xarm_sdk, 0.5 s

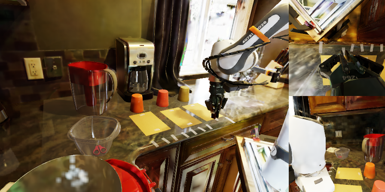R 240 -192 41, -9 10 -99, 65 76 1, 13. Camera 326 593 416, 31 -87 -37, -94 -35 4
arm.set_servo_cartesian([240.1, -192.1, 41.3, 179.2, -7.7, 139.7])
arm.set_gripper_position(127)

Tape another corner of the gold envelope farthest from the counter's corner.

arm.set_servo_cartesian([274.2, -223.4, 44.3, 179.9, -8.9, 176.4])
arm.set_gripper_position(2)
